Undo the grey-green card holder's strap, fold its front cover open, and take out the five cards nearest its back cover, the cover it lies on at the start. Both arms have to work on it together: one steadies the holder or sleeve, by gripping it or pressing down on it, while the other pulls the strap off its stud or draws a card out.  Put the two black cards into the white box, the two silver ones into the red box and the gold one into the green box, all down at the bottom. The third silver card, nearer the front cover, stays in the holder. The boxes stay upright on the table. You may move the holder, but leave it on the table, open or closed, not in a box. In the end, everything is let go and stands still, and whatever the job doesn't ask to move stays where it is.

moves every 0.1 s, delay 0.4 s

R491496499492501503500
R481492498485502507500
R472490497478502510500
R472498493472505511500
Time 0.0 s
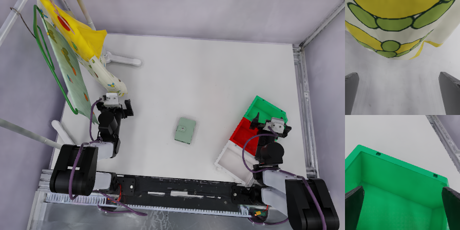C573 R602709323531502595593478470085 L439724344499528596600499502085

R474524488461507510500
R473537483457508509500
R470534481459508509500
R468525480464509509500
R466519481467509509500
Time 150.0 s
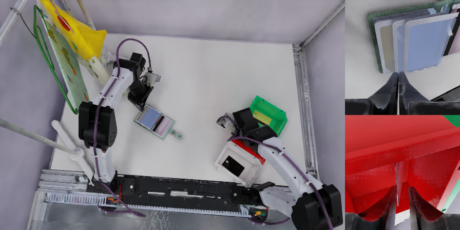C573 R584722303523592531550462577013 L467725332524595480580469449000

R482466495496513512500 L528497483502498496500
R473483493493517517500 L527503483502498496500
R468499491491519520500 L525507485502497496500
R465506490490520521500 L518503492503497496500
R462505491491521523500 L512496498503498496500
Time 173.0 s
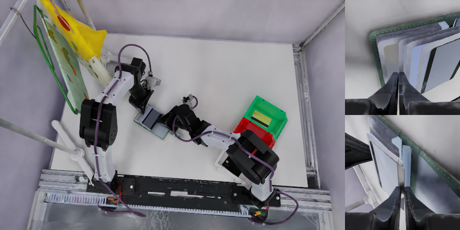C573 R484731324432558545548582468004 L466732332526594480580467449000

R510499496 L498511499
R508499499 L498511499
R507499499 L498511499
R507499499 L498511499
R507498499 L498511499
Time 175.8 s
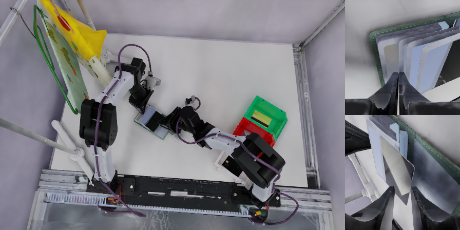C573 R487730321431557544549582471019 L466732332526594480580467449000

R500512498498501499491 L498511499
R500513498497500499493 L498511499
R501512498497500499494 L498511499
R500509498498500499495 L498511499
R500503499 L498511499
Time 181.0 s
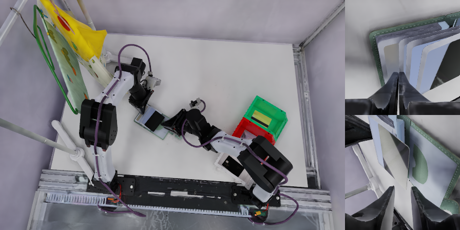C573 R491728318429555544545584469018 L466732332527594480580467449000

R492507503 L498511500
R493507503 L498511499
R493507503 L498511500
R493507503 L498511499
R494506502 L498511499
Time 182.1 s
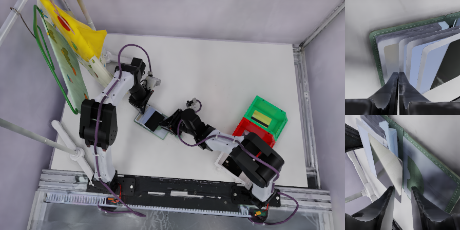C573 R488732320430556544547583469018 L466732332527594480580467449000

L498511500
L498511499
L498511500
R498501501 L498511499
R496501502 L498511499
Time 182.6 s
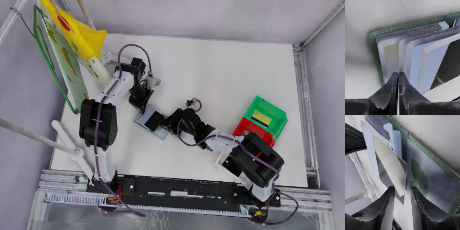C573 R488731320430555545546583470018 L466732332527594480580467449000

R494502503 L498511500
R494502503 L498511500
R496502502 L498511500
R499502501 L498511500
R500501500499500499495 L498511499
R501501500499500499495 L498511500
R501501499499500499491 L498511500
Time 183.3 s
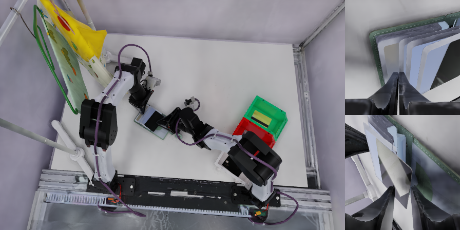C573 R486731321430555545546584470018 L466732332527594480580467449000

R501502499499500499493 L498511499
R501502499499500499494 L498511499
R501502499499500499495 L498511499
R501502499499500499495 L498511499
R501503498 L498511499
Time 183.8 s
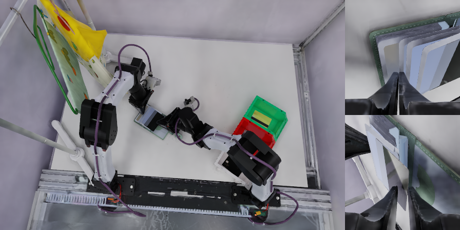C573 R485731322430555546546584471012 L466732332527594480580467449000

R502504498 L498511499
R502504498 L498511499
R505505496499500499505 L498511499
R507507494 L498511499
R510508492 L498511499
R513508491 L498511499
R516508489 L498511499
R518508488498499498500 L498511499
R520508486497499497500 L498511500
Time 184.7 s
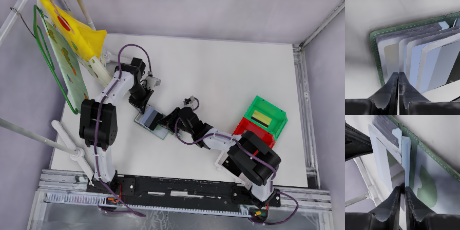C573 R485731322430554546546584471005 L466732332527594480580467450000

R520508486497499497500 L498511500
R520506486498499498500 L498511499
R520504486499499500500 L498511499
R519500487501499503500 L498511499
R518496488503499506500 L498511499
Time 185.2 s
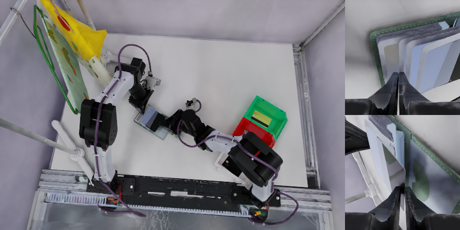C573 R487731320429553547544585472005 L466732332527594480580467450000

R517487490504499507500 L498511499
R517479491504499507500 L498511499
R515468492504499506500 L498511499
R513454496505499507500 L498511499
R508457499505499507500 L498511500
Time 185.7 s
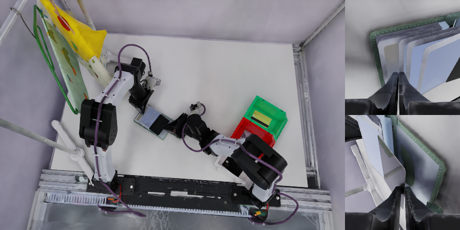C573 R492732316428551547543586472004 L466732332527594480580467450000

R506471500504499505500 L498511499
R506489498 L498511499
R506498498 L498511499
R506497498 L498511500
R505495499 L498511500
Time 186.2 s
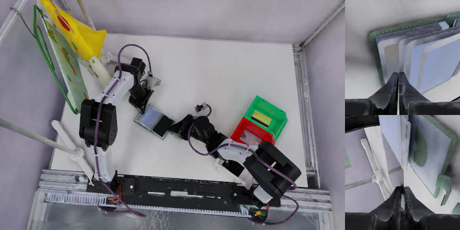C573 R496723314426546548539589475003 L466732332527594480580467450000

R504494499 L498511499
R501491501 L498511499
R499490501502500503500 L498511499
R498490502502500502500 L498511499
R498493502 L498511499
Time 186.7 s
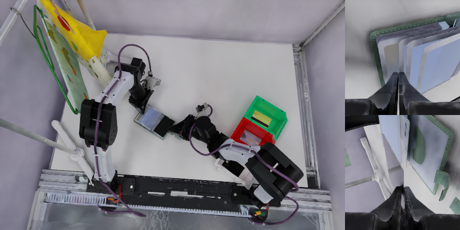C573 R498724313426548547540588474003 L466732332527594480580467450000

R499496502 L498511499
R499499501 L498511500
L498511500
L498511499
R509490496501494496500 L498511499
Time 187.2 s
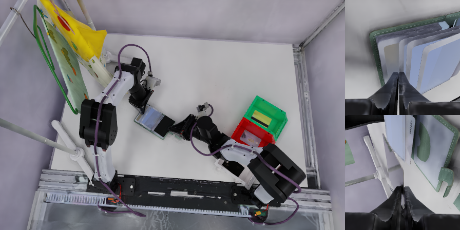C573 R498722313425546547539589475003 L466732332527594480580467450000

R518480491502487491500 L498511499
R526471486503481486500 L498511500
R529468482503477483500 L498511499
R529477475501474480500 L498511499
R532491468497472477500 L498511500
R536502464495472475505 L498511500
R539504462494472475500 L498511499
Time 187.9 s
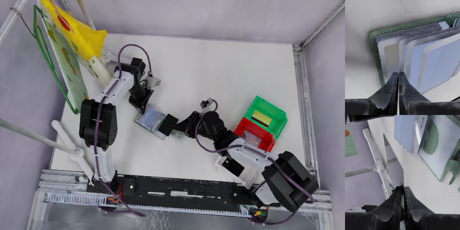C573 R503712313423547544544588484003 L466732332527594480580467450000

R541504461495472476500 L498510500
R542502461495472477500 L498511499
R543503460496472478500 L498511500
R544503460496472479500 L498511499
R546505459495473479500 L498511500
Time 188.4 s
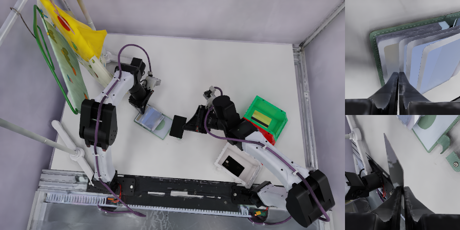C573 R512702310424559529562578503003 L466732332527594480580467450000

R546505460495473479500 L498511499
R547506461495473479500 L498511499
R548507463496473478500 L498511499
R550509464496474477500 L498511500
R551509465496474477500 L498511500
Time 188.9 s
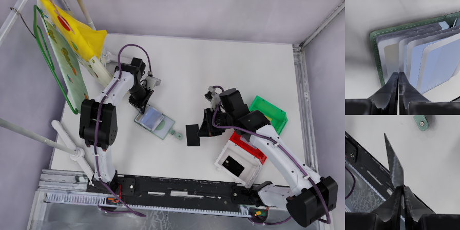C573 R526699301436576509575560528003 L466732332527594480580467450000

R552508466497474477500 L498511499
R552506467497475477500 L498511499
R550503469498476478500 L498511499
R546501471497479480500 L498511499
R541500473497481482500 L498511500
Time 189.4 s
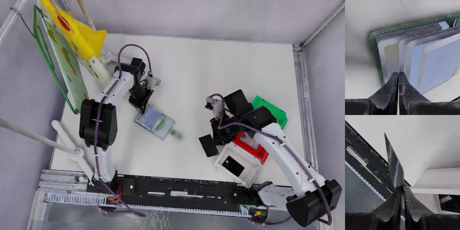C573 R540701292453588495574542552003 L466732332527594480580467450000

R531501476495487486500 L498511500
R528502477494489487500 L498511500
R525503477493491488500 L498511500
R524504477492491488500 L498511499
R523503477492492489500 L498511499
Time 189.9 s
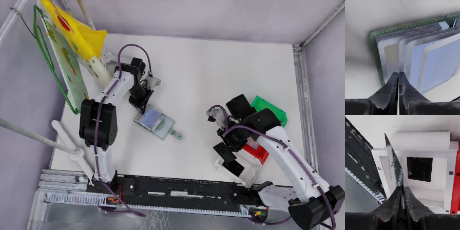C573 R553701286472596491565526571003 L466732332527594480580467450000

R521503477492492489500 L498511499
R521502477493493490500 L498510500
R520502478493493490500 L498511499
R518502478492494490500 L498511499
R515502480492495491500 L498511499
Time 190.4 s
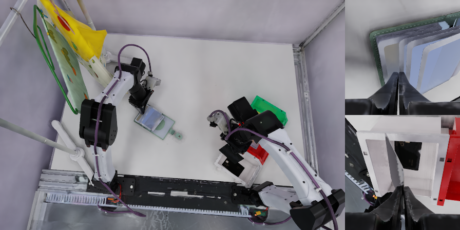C573 R558702285480597491560519578003 L466732332527594480580467450000

R512502481491496492500 L498511500
R511502481491497493500 L498510500
R510502482491498493500 L498511499
R510502482491498493500 L498511499
R509501483492499494500 L498511500
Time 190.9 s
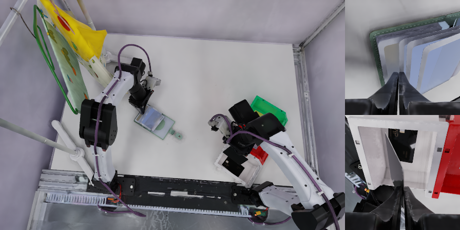C573 R561702283484598492557516581003 L466732332527594480580467450000

R507501487493499496500 L498511499
R505501491495500497500 L498511499
R502501496497500498500 L498511499
L498511499
L498510500
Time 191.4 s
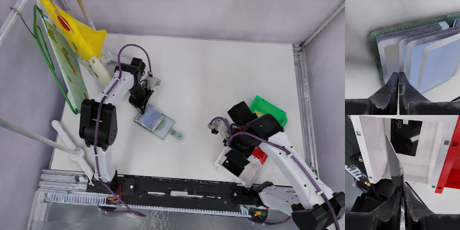C573 R562702281487599488555517582003 L466732332527594480580467450000

L498511499
L498511499
L498511500
L498511499
R499515500501500501490 L498511499
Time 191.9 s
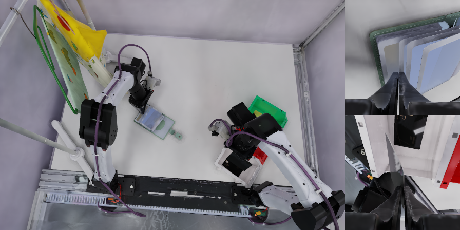C573 R563702278490598484556519581003 L466732332527594480580467450000

R500530499 L498510500
R500529499 L498510500
R497529503503500502499 L498511499
R494526508506499503499 L498511499
R495529506505499503499 L498511500
R496521506505500503499 L498511499
R495517508505500503499 L498511500
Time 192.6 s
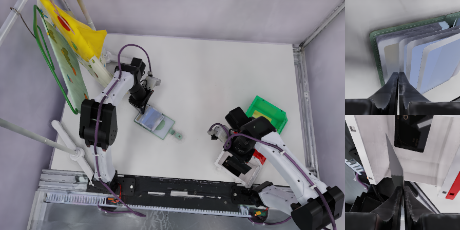C573 R565710276493598479556521580002 L466732332527594480580467450000

R495514509505500503499 L498511499
R496515507504500502499 L498511500
R497514506503500502499 L498511499
R497512505 L498511500
R497511505 L498511500
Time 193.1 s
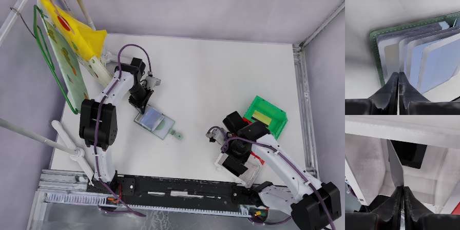C573 R565718275492598481555520581002 L466732332527594480580467450000

R497510505 L498511499
R498511505 L498511499
R498509505 L498511499
R498507504 L498510499
R498504505 L498511499
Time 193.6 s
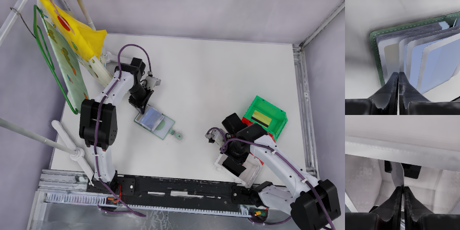C573 R564723276491598482555519581002 L466732332527594480580467450000

R498502504502500501514 L498511500
R498502503502500501512 L498511500
R499502503501500501510 L498511500
R499501502 L498511499
R499500502 L498511499
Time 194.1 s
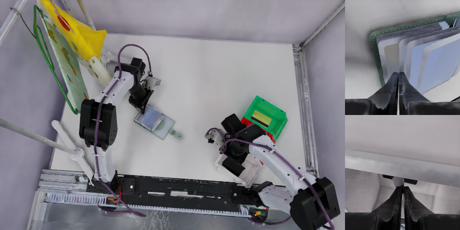C573 R564725276491598483555519581003 L466732332527594480580467450000

L498510500
L498511500
L498510500
L498511500
L498510499
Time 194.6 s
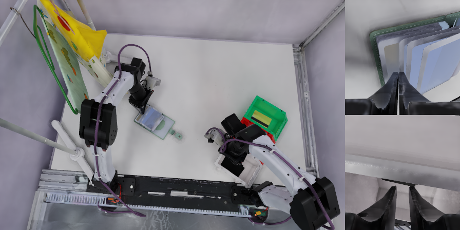C573 R564725276491598484555519582014 L466732332527594480580467450000

L498511500
L498511499
L498511499
L498511499
L498511499
L498511500
L498511500
L498510500
L498511500
R500487501 L498511500
R500474502 L498510500
R499452502 L498511499
R499437499500501500500 L498511499
R492443498498508504500 L498511499
R485456497495515508500 L498511499
R479477497492521511500 L498511500
R473489500491524513500 L498510499
R468497505492526515500 L498511500
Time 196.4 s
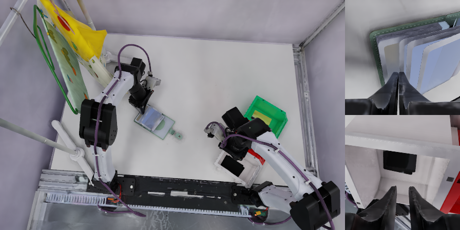C573 R561713281489599487554517582014 L466732332527594480580467450000

R464499510493527516500 L498511499
R461498516496527517500 L498510499
R460499518496528518500 L498511499
R460501518496527518500 L498511500
R461502518495528518500 L498511499
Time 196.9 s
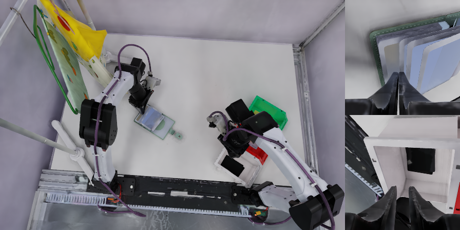C573 R554706282474596485567529568014 L466732332527594480580467450000

R461502518495527518500 L498510499
R460501520495528519500 L498510500
R460500521496527519500 L498511499
R459498522497527520500 L498511499
R459495523498527520504 L498510500
